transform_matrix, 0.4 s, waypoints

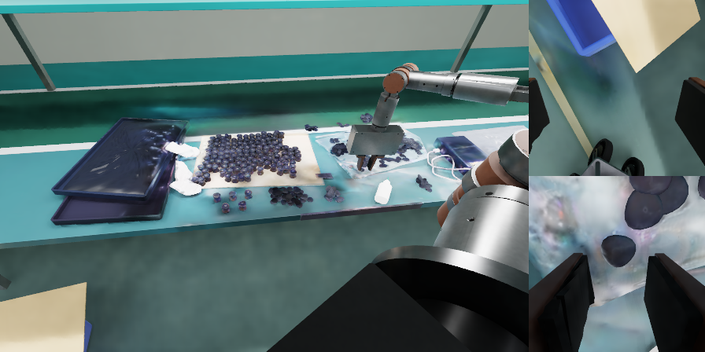R 461 -697 32, 0 0 -100, -59 -81 0, 27. L 563 459 -34, 24 2 -97, 64 -76 15, 72. Base. Head -35 43. Camera 138 -45 582, 59 -43 -68, -58 -81 0
right matrix: 0.807 -0.591 -0.003 0.461 -0.591 -0.807 0.001 -0.697 -0.003 0.001 -1.000 0.032; gripper: 0.027
left matrix: 0.731 0.639 0.239 0.563 0.655 -0.756 0.015 0.459 0.190 0.145 -0.971 -0.034; gripper: 0.072
base: 0.000 0.000 0.000
head: -0.619 0.750

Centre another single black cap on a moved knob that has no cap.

right matrix: 0.805 -0.593 -0.002 0.460 -0.593 -0.805 0.000 -0.697 -0.002 0.001 -1.000 0.020
left matrix: 0.731 0.639 0.238 0.563 0.655 -0.755 0.016 0.459 0.190 0.145 -0.971 -0.035
head: -0.616 0.750
